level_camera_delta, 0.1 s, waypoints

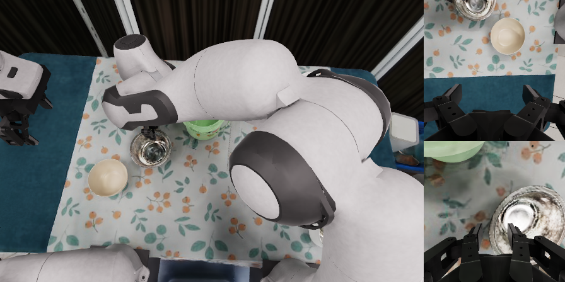R -169 777 349, -1 98 -21, -2 -21 -98, 36. L -376 550 261, -1 100 -5, -9 -5 -100, 85. Camera 838, 2 93 37, 100 -2 0

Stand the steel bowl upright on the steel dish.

R498505502501501500500 L501500499
